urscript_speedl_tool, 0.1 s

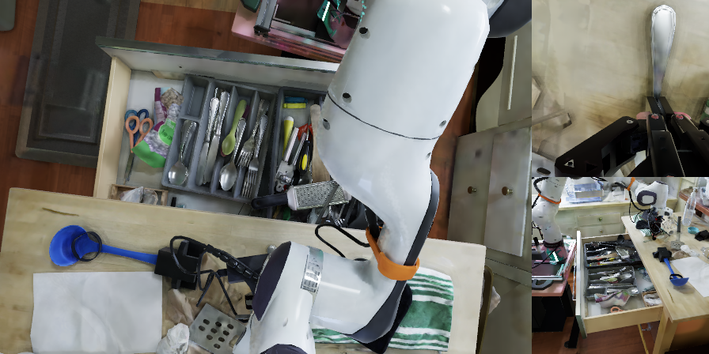R 19 738 -212, 0 100 0, 99 0 14, 6. Camera 751, -1 100 3, 100 1 0

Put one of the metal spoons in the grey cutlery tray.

speedl(in_tool([0.013, 0.006, -0.108, 0.00, 0.00, 0.00]), a=5)
rq_move(255)
